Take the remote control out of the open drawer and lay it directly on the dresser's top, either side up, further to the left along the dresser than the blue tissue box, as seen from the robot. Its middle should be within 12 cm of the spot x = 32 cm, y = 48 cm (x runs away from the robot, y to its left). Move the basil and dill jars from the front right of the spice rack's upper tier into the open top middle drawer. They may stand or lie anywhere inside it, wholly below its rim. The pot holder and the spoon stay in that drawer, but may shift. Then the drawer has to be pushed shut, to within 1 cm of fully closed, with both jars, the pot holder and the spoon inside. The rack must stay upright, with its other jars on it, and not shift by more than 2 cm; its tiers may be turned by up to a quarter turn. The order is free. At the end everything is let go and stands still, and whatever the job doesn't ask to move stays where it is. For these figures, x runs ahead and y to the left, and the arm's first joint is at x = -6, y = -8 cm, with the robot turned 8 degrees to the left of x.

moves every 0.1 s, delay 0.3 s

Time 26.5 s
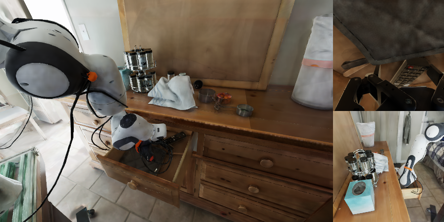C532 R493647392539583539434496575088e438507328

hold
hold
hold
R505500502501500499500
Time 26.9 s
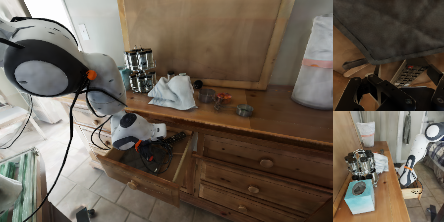C532 R493647391538584539434496575088e438507328

R508500503502501498500
R509500503502501498500
R510500504502501497500
R508499503502500498460
R507498503503500498460
R506497502503500499460
R506495502504500499460
R505495502504500499460
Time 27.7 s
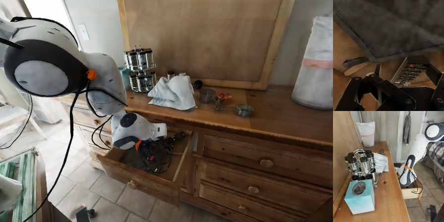C532 R493646392539583539434496575081e438507328

R505495503504500499460
R504496503503500499460
R503497504503499499460
R506492505506501500460
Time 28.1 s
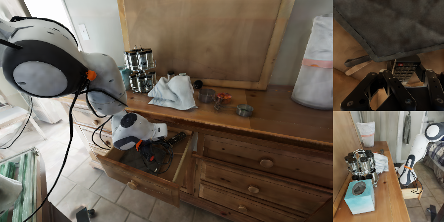C532 R494646391539583539435495576046e438507328

R509487504508503500460
R514482503510504501490
R517478502512505500490
R517473501512504500490
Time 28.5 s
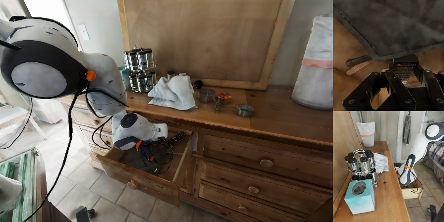C532 R494645391539583540436493576043e439506326

R516470500512503499490
R511470499510501499490
R506471498508499499490
R496469494504497499490
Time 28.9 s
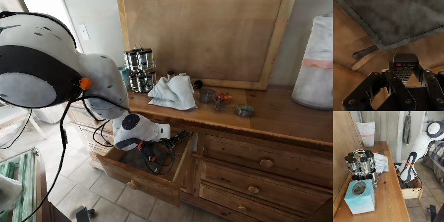C532 R498641390539580546440485578043e441506318

R486467490500496499490
R474465484496497502490
R465462480493497503490
R461463477492501505490
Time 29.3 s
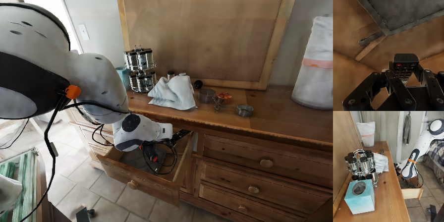C532 R500635389539577550440480577043e442503310

R461465474490503507490
R467471478491504507490
R474475482492505506490
R482480486494504504490
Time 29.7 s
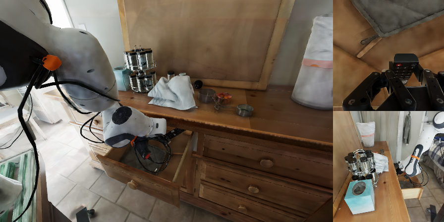C532 R491627384536580548439482577043e439491309

R488484489496503503490
R494489492497502502490
R498492494
R501494496
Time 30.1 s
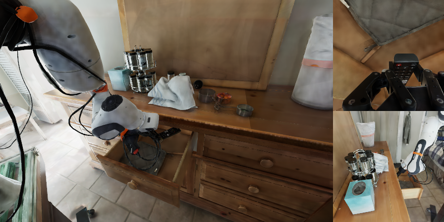C532 R483621380532586541443483580043e434479313

R502495499
R503495500
R503495501
R503495501
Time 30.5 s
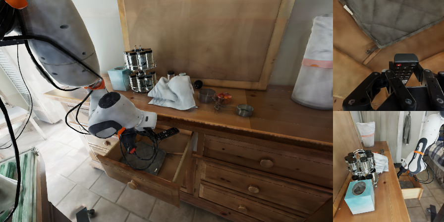C532 R481620378531587539444484581043e432476313

R503496501
R502498500
hold
hold
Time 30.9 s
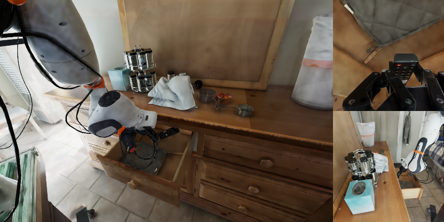C532 R482619378532587538444484582043e431476314

hold
hold
hold
hold
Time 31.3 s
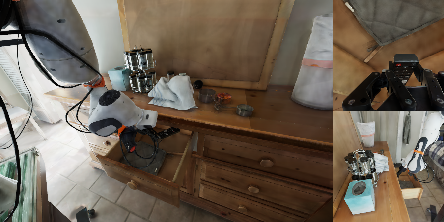C532 R482618378532587538445485582043e431475314

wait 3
R493498496499501501490
R487494491498501502490
R474485480495502504490
R463475471493503505490
R449463460490504507490
R439455452488504508490
R435444455488503509490
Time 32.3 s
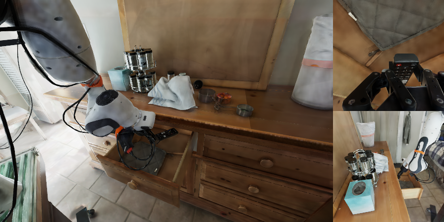C532 R478618375530589536446485583043e428472314

R435436461489502508490
R439425477492500507490
R443418489494498506490
R446412500496496505490
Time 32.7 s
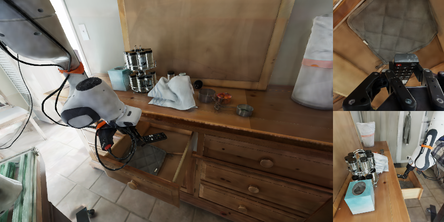C532 R462609364522594525451488586043e413456315

R450409503497495504490
R451410509498492502490
R451412514499489501490e365505461
R449422525501485499490e392513459
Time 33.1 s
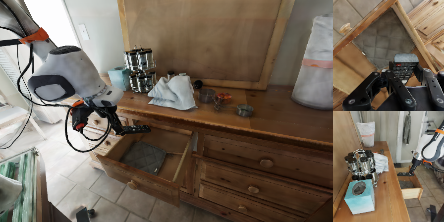C532 R445589364511597521451487586043e381440311

R449431534503482498490
R451450545506477497490
R454465555508473496490
R457483567510466496490
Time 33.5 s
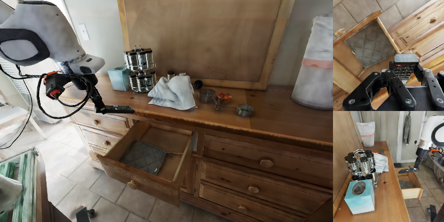C532 R429565371504598521442485580043e346438302

R460495576512462495490
R464504584513460494490
R468510589514459494490
R469514592514459494490
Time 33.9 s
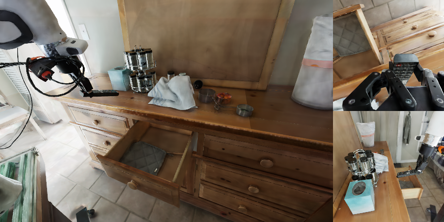C532 R412555386501596529422482560043e337441293

R469515595514459494490
R470516596514460494490
R471516596514461493490
R474516590514464494490
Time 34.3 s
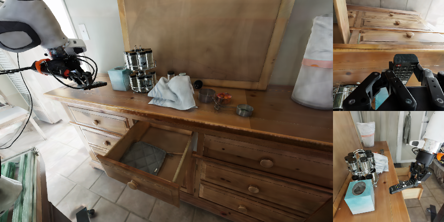C532 R398555408491591540404482520043e349438298

R477515584513468494490
R481521573512474496490
R484526565511478497490
R487535553509484498490
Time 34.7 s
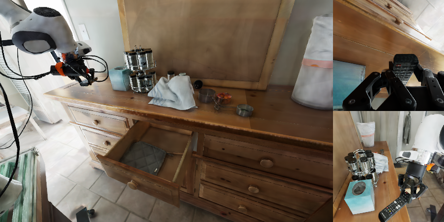C532 R385559431478587544403486479042e364438313

R489541545508488499490
R493541536506493499490
R496538531506495499490
R501530525505497499490
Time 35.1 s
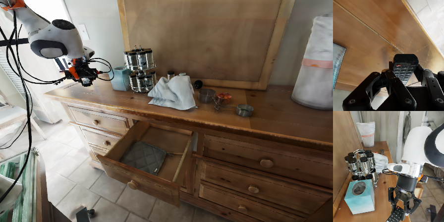C532 R377565445469584545410490457042e374442327

R504524520504499499490
R507518517504500498490
R509514515504501498490
R508509513504501498490
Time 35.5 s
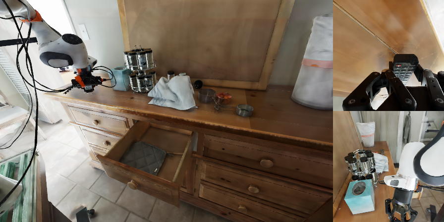C532 R374576450466583545413490452042e382448337

R509505512503501498490
R509502511503500498490
R510501511503500498490
R510501510503500498490
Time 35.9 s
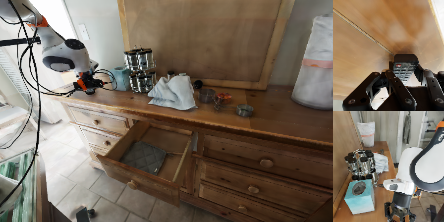C532 R373580451465582545413490451042e384451340

R509502510503500498490
R508502508503500498525
R505502506502500499525
R503502504501501500525
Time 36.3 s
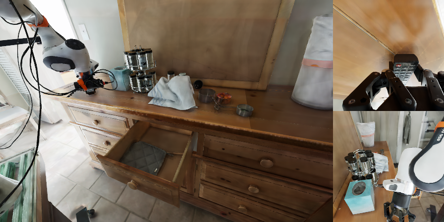C532 R374580452466582546413491451042e385451340

R501501501500501500520
R499501499500500500511
R499500498
R499500498
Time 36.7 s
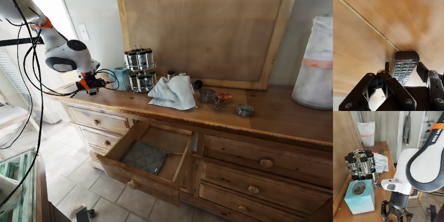C532 R376580454467581548413493451060e386452341

hold
hold
hold
hold
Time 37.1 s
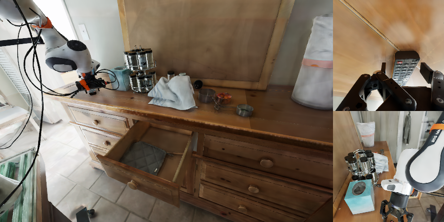C532 R376580454467581548413493451068e386452341

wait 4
R502492495499501500500
R505484492498502499500
R511466485497505499500
R515450478495508498500
R524434470492514497500
R532424462489520496500
R538419457486525496500
R542419453485529496500
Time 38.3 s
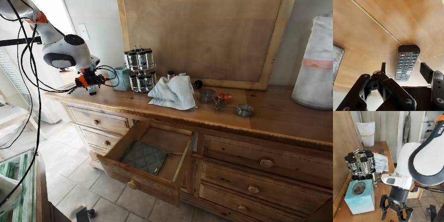C532 R380573453471582549410494457068e382448336

R549423455486531497491
R555428459487532497491
R565436467489532498493
R572442476491532498500
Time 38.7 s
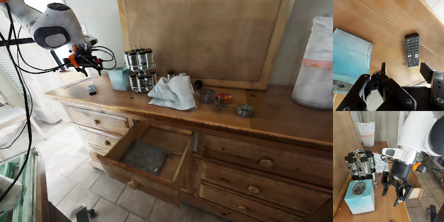C532 R393550446486588546402495480067e370440320

R578448486493531499500
R582452494494530500500
R579458499495528501500
R575462503495526501500
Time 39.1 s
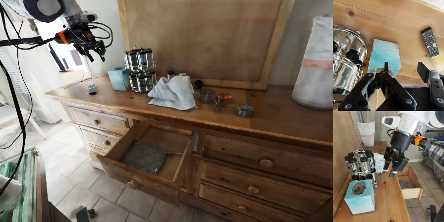C532 R412530437502591540401498511058e363437309

R565470505496522501500
R556475506496519501500
R543482505496515502500
R534486504496512502500
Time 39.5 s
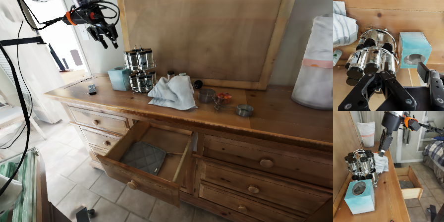C532 R434516436514592536407499537058e366437310

R526490502496510501500
R521493501497508500500
R515496499497506500500
R511499498497505500500
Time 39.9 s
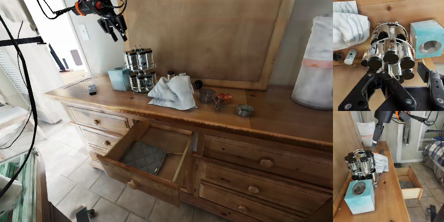C532 R446510437518592534413499549058e372438314

R508500497496504500500
R507500496496503500500
R507500496496503500500
R507500496496503500500
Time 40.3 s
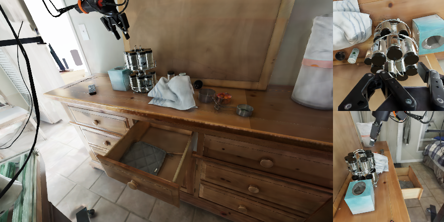C532 R449509438519592534414498552058e374439315

R506500498497503500500
R504500499
R502500500
hold
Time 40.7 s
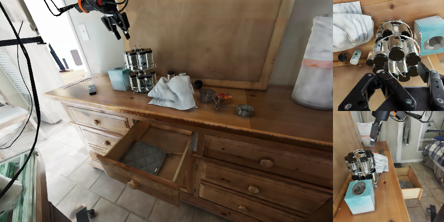C532 R450509437519593531415500553058e375439315

hold
hold
hold
hold
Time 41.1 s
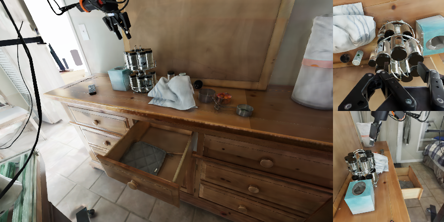C532 R451509437520593530416500555058e376439316

hold
hold
hold
R499506499498502502491
